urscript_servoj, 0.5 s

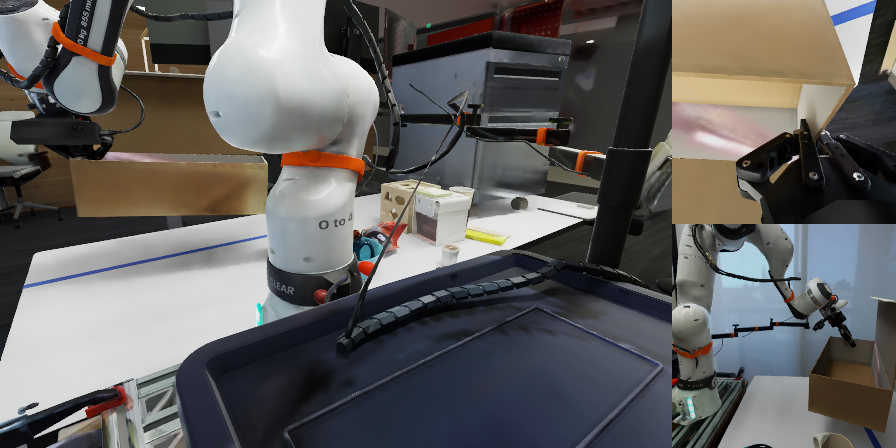R joints 27 10 -4 -124 -55 154 87, 615 224 258, 56 -16 -81, 30 95 3, 4. Camera -372 213 376, 79 -54 -31, -56 -83 0
servoj([0.4654, 0.1787, -0.0678, -2.1634, -0.9626, 2.6900, 1.5267])
rq_move(242)

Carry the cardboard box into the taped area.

servoj([0.6054, 0.0377, 0.0463, -2.4126, -1.1734, 2.6476, 1.8111])
rq_move(254)
